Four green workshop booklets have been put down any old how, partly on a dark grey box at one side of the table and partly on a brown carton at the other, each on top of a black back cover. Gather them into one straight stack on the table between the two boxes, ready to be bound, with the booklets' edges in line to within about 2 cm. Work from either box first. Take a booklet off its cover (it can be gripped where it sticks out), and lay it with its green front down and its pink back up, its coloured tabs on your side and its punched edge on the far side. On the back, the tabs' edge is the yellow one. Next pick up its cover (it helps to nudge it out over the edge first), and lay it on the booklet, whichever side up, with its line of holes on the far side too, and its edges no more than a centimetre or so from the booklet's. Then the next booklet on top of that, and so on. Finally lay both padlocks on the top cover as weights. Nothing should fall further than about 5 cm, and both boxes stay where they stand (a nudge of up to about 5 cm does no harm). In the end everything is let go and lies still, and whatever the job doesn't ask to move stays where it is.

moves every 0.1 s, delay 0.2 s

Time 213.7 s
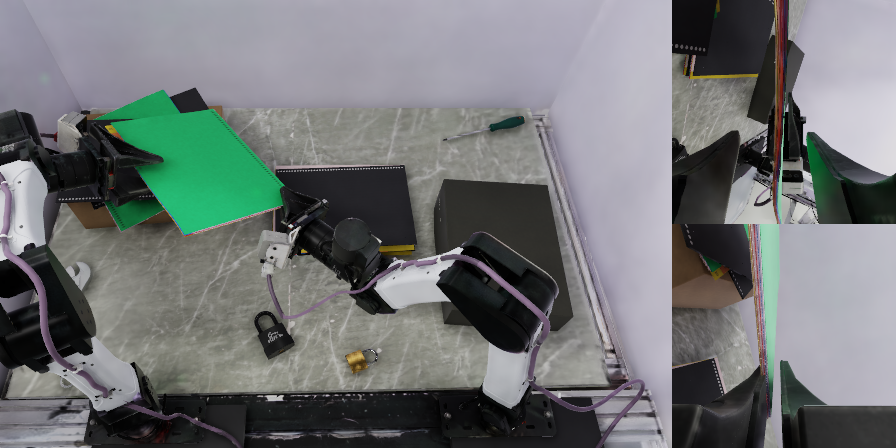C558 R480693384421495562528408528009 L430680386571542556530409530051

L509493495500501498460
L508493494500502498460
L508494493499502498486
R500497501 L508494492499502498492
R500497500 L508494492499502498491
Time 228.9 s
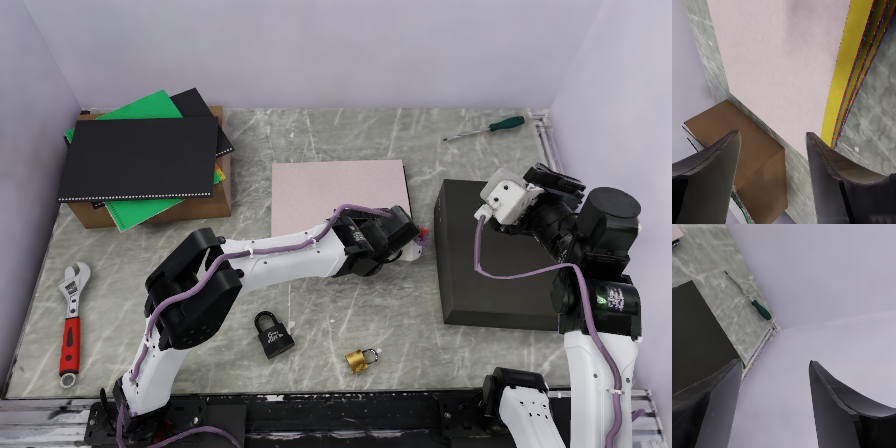C558 R576659369471526592541416536051 L507716383501568574505573432052

L462511501494498505507
L464508501494499503507
L456507504494498503505
L463505505495498501500
L465504506496498501507
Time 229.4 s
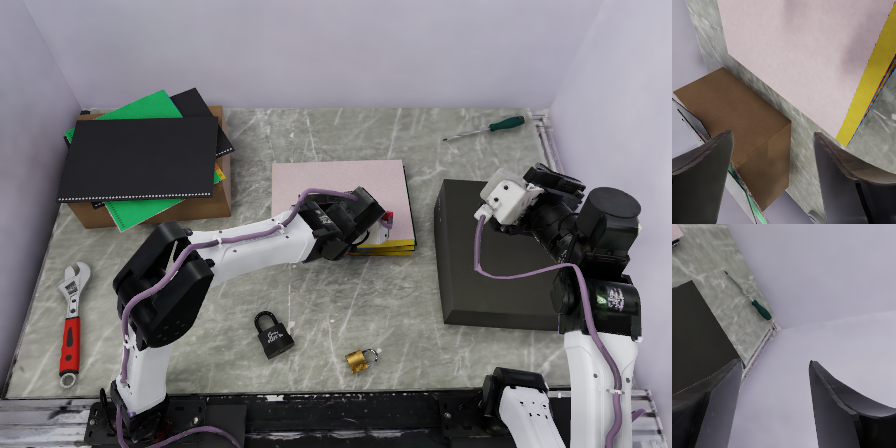C558 R576659369471526592541416536051 L490715387492569572508572431060

L466507504496499500507
L460508505495498501505
L467508503496499500500
L467506504496499500507
L468507503497499500507
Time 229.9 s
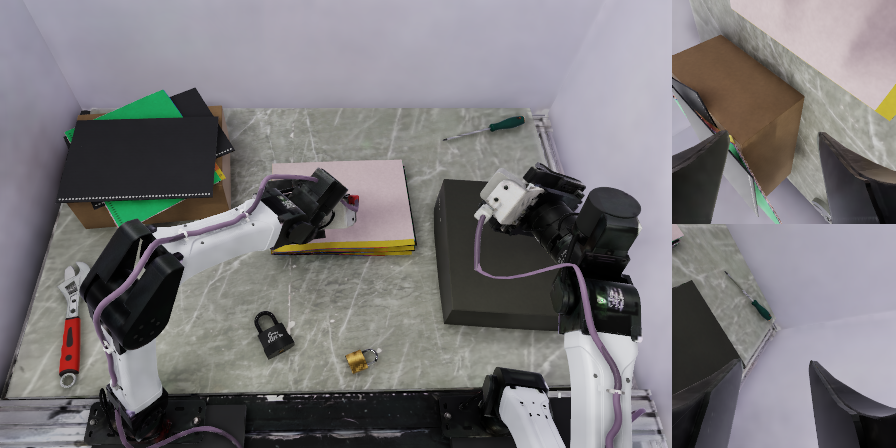C558 R576659369471526592541416536051 L474713391487570570513571431067

L461508503496499500505
L467509502496499500500
L467508501497499500507
L468508500497499499507
L463509499497499499505
